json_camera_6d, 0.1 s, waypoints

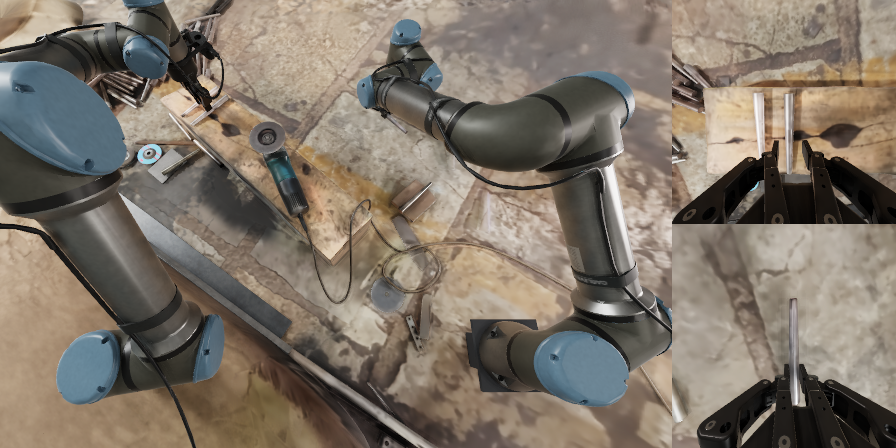R 185 -408 1026, 0 33 94, -75 63 -22, 17. L -411 -374 866, 0 33 94, 74 64 -22, 38. Camera 873, 0 -33 -94
{"right": {"position": [0.185, -0.408, 1.026], "rotation": [0.665, 0.704, -0.249, -0.747, 0.628, -0.219], "gripper": 0.017}, "left": {"position": [-0.411, -0.374, 0.866], "rotation": [0.677, -0.696, 0.240, 0.736, 0.639, -0.224], "gripper": 0.038}}

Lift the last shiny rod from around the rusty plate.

{"right": {"position": [0.184, -0.409, 1.022], "rotation": [0.674, 0.697, -0.245, -0.739, 0.637, -0.219], "gripper": 0.000}, "left": {"position": [-0.411, -0.374, 0.865], "rotation": [0.678, -0.695, 0.240, 0.735, 0.641, -0.221], "gripper": 0.038}}
